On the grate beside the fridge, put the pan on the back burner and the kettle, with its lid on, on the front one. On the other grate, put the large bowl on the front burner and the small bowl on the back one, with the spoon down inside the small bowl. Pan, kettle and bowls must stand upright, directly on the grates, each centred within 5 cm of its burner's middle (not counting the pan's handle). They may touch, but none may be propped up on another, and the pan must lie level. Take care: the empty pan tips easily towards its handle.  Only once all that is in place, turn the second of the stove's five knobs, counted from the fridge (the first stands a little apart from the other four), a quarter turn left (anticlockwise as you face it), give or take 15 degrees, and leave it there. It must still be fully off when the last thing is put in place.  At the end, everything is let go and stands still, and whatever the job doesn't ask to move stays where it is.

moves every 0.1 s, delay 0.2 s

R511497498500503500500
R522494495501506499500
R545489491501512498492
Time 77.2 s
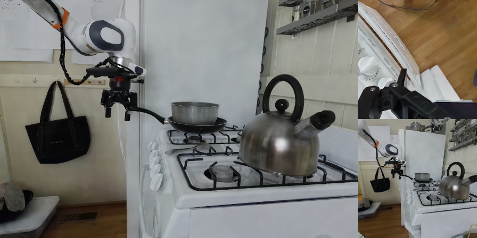C511 R444539429493599491411498545088e370436352

R564485488501516497492
R580484487501520497488
R588486487501522497495
R591490488501523498490
R592493489501523498494
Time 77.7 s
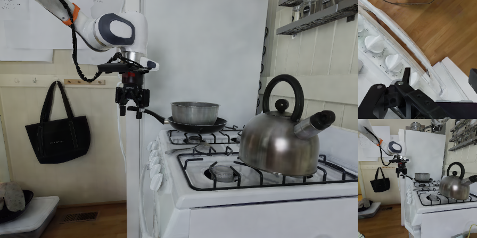C511 R461535424495600495419499558076e374437354

R592497490501524499488
R592500491501524499494
R586502492501522499491
R580504493500520499500
R564504496500516500495
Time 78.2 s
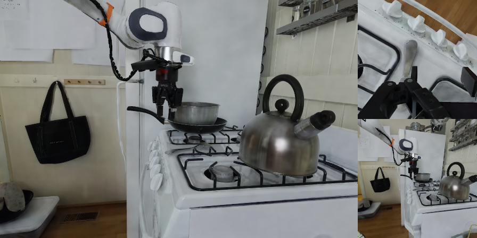C511 R492532417499600500438500579062e387440364

R550503498499513501500
R531501502499508501500
R518499503499505502500
R509497504500503502500
R504496503500503502500
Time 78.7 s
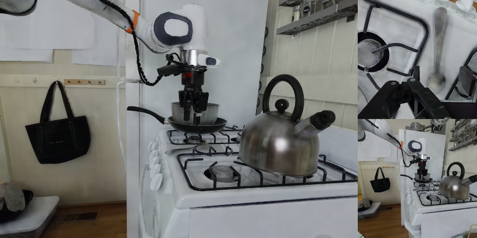C511 R511534413502600500452501588056e399447372

R503496501500502502500
R502496501500502502500
R503497501
R503499500
R502501500
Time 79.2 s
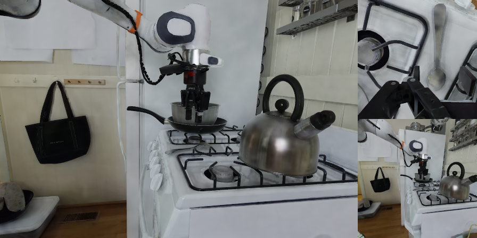C511 R513533414501600500453500588056e401448373

hold
hold
hold
hold
hold
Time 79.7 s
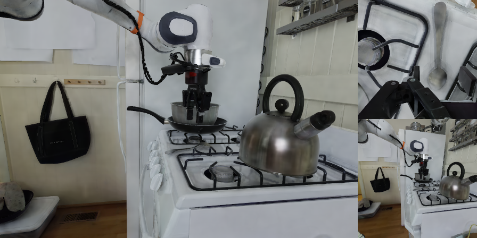C511 R514534414500600500454500589056e402449374

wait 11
R495509501500499500491
R492519502500499500491
R488531504500498500481
R487539507501497499489
R490542507501497498483
R493542506501497498492
R497539504501497498491
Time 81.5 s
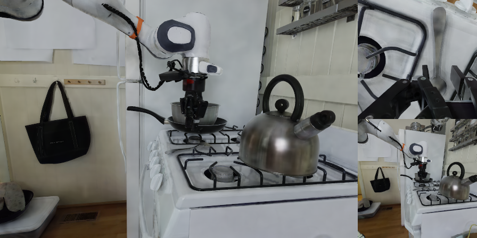C511 R511541414498600499454500589034e401449374

R500536504501498498500
R503532504501498498500
R504529504501497498500
R505523505501497498500
R506519505501497498500
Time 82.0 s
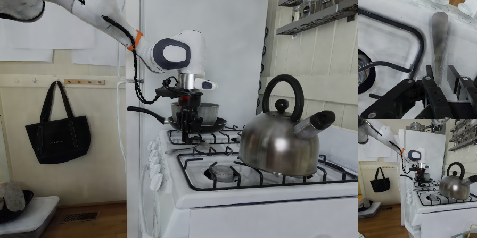C511 R508552415498600499454500589025e402450375

R506515504501497498500
R506514504501497497500
R506513504501497497500
R505513504501498498500
R505512504501498498500
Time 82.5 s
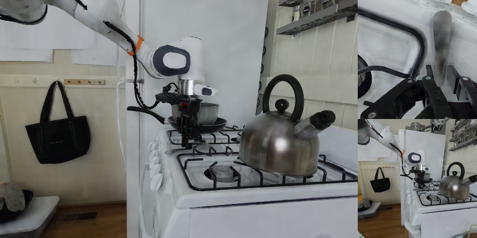C511 R508557415498600499453500588025e403451376

R505510504501498498500
R506509504501497498500
R506508504501497498500
R506509504501497498475
R504508503501498498475
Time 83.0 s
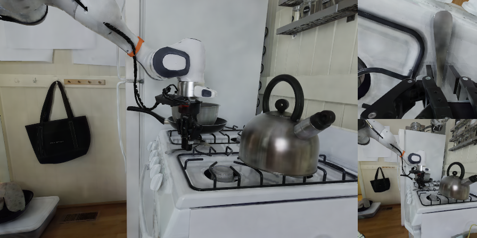C511 R508558415498600499453500588025e403451377

R503506502501499499478
R502505499500499499488
R502494498500500500491
R502482497500500499491
R502462496500500499491
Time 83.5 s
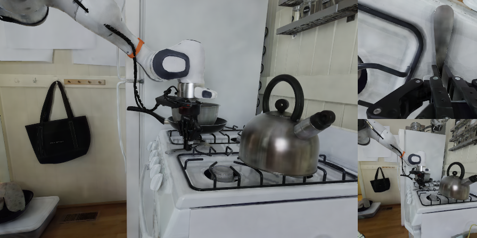C511 R509558416500600500452500588010e403451377

R502441495
R500419493499498500491
R497404489498497501491
R496397486498496501491
R496395485497495501491
R497408495493485500491
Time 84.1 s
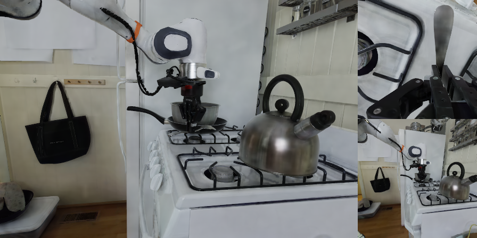C511 R511540417502600502450499587010e400448374

R500420506489476499491
R503449521485466497491
R506473533482461496491
R509491539480458496491
R510498541479457495491
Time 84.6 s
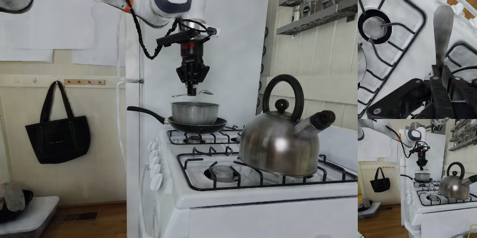C511 R511511420505600498429505570010e398447372

R512498540479456495491
R512494539479456494491
R514490539480456494491
R515488540481456493491
R516487538483459493491
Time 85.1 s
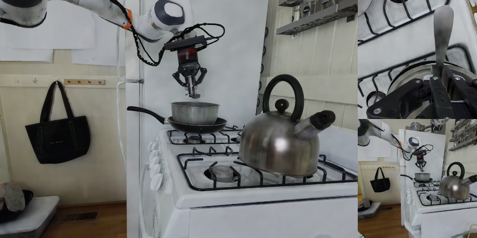C511 R513513436515598484404519522010e401452382

R515488536485462493491
R513487527488470494491
R512487520490476494491
R510486510493486495491
R508485504496493496491
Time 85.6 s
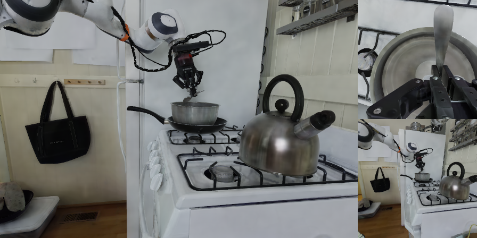C511 R516514452532593479409523464010e402457389

R506485500497498496491
R506485499498499496491
R505486499498500496491
R505486499498500497491
R503488499499501497491
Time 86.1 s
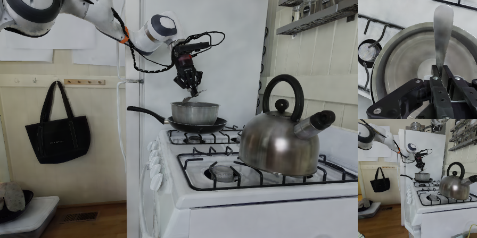C511 R517514454535591479414523455010e402457390

R501492499
R500496499
R499499498
R498500497
R498501497
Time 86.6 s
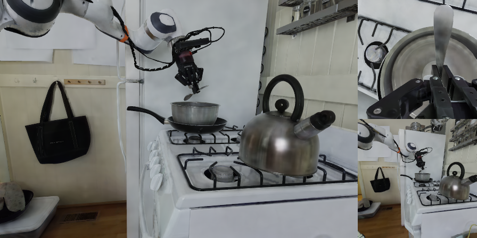C511 R518510454538590479415525454010e402457390

R498501498
R499501499
hold
hold
hold
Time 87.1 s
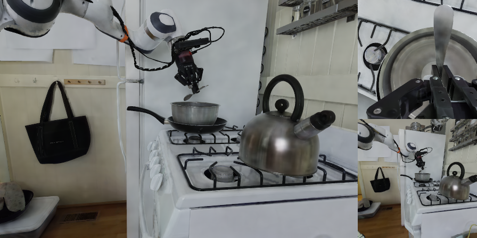C511 R518510454538590478414525455010e402457390

hold
R502506497495501499491
R505513495490502498491
R509526491482503495491
R514537489476504493491
R514546491478504493491
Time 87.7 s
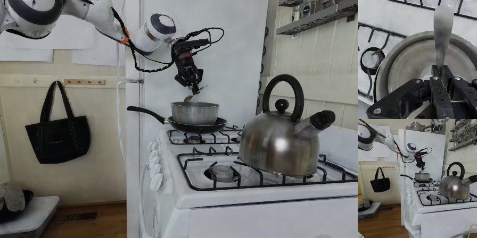C511 R518512452538588472414523455009e403459392

R513551494482504495491
R510542497489502497491
R508531497494501498491
R506515498
R504504499
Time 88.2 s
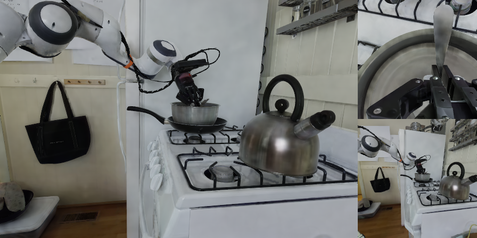C511 R521528449541577451413517454009e405469401

R503499500501499500518
R502499500501499500518
R502500499501499500517
R502501499501499500508
R501501499
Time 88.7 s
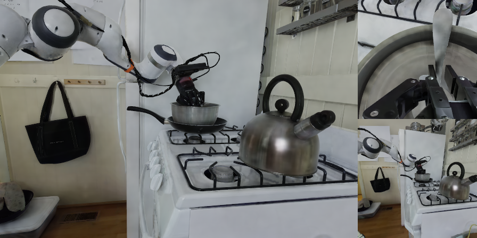C511 R522531449542575449413517454023e406471402

hold
hold
hold
R500502499
R500502498
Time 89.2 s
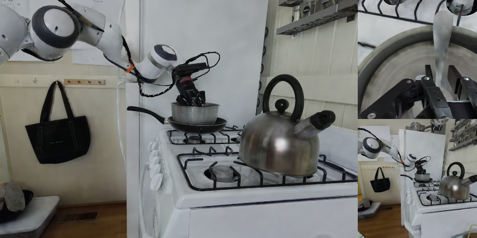C511 R522531449542575449413517454027e406471402

R499501498
R499499498
R499498499
R499498500
hold
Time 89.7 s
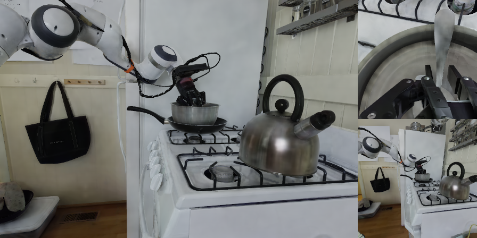C511 R523532449542575449413518454027e406471402

hold
R499502501
R499502501
hold
hold
hold
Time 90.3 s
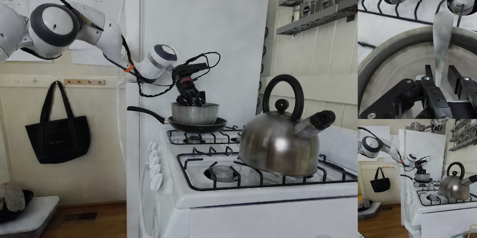C511 R522532448542575449413517454027e406470401

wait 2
R501487500504501502500
R500475500508502503500
R497461499519503507500
R492453499529505511500
R484454500534511511505
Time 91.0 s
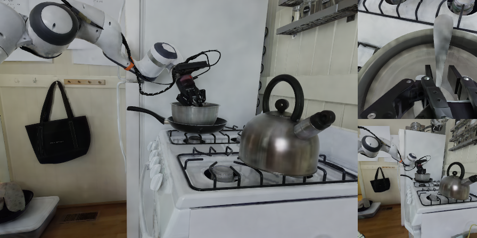C511 R523530448542576451413518454027e406470401

R478460502536516509505
R470477508531524503507
R463493514526532500500
R458504518521537498506
R456508520519539497500
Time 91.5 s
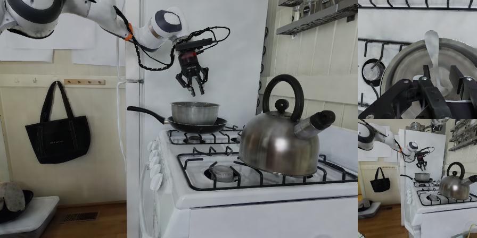C511 R520513448531593478406525476032e404458389

R457507519518540496506
R458504516519541496500
R459503513519541496507
R460503510519541496500
R458506510519542497506
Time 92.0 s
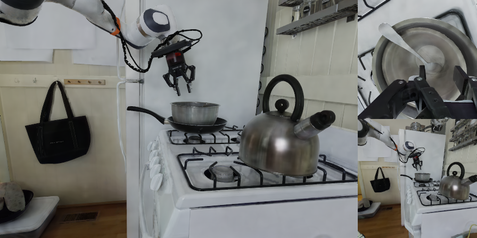C511 R505513457529595488411531533042e395451384

R456510511519542497500
R453514513519542496505
R452518513518541496500
R450521513517541495500
R450524512517541495500
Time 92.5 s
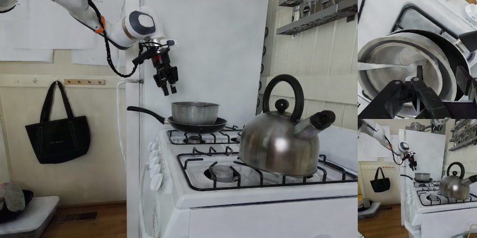C511 R492514463531595495438524575049e388445380

R453523511516539496500
R457522509515536496500
R467517506512529497505
R475513503509523498505
R487508499506515499500
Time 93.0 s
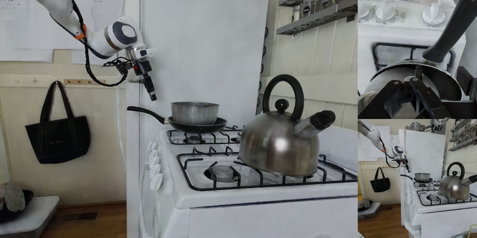C511 R474521471536593499482508598051e380442376

R495504497503509499500
R500501496501505500500
R501501496500504500500
R502501497
R502501497
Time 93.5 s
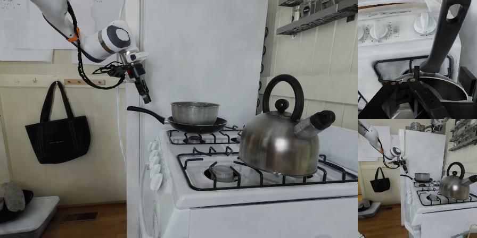C511 R467525473537593500500500600056e378441374

R502501497
R502501497
R501501498
hold
hold
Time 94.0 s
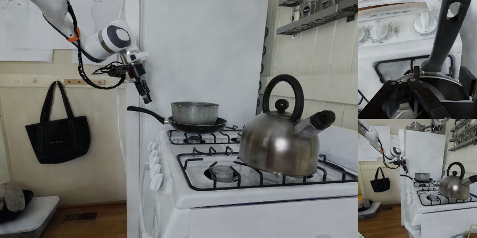C511 R467525472537593499502500600056e378441374

hold
hold
hold
hold
hold
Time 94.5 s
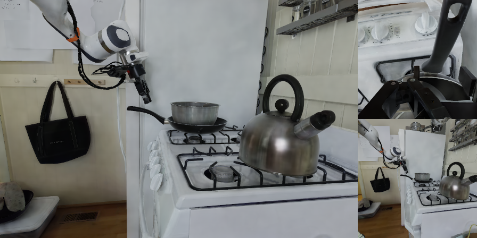C511 R467525472537593499503500600056e378441374

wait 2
R504508503500502500500
R506517505500504500500
R510530507500504500500
R514539508500504499500
R516537509501503499500
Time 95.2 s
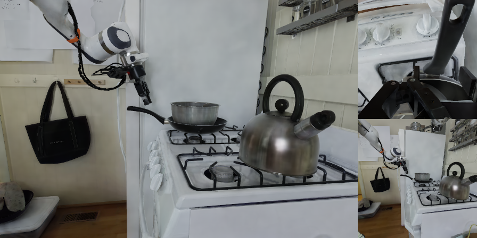C511 R467527471537593497505501600056e378441375

R517531509
R513519508503500499460
R510508507503499499460
R507501507504499499460
R506499506504499499460
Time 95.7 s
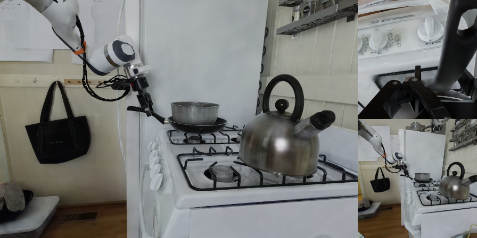C511 R470539472537593494509503600048e381444381

R506500505503500499467
R506500505503500499470
R509499502503498499470
R512498498502496500470
R518497491501492500490
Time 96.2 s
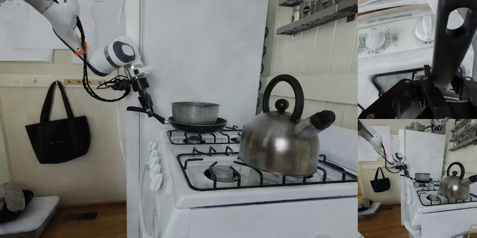C511 R471539472537593495509502600030e381444381

R523496486501489500490
R531496479501484501490
R535496475500481501490
R541496470500479502490
R543496468500477501490
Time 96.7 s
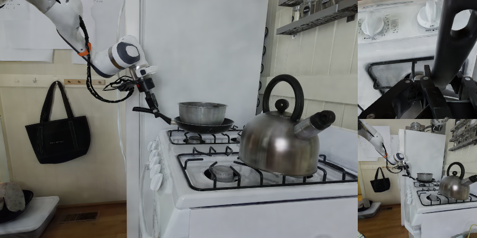C511 R478539470539592499501501600030e383444381

R546496468501476501490
R548496469501476501490
R552496472501476501490
R555496476501476500490
R560496480501475499490
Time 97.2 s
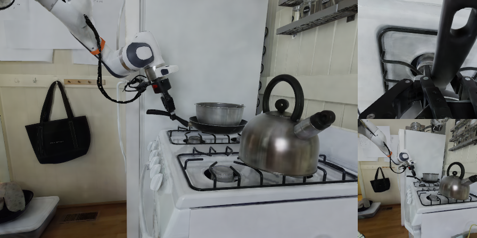C511 R496539458536593508476501597030e388444377

R564496484501475499490
R568496487501475499490
R571496489501476499490
R571496492501477500490
R569497494501477500490
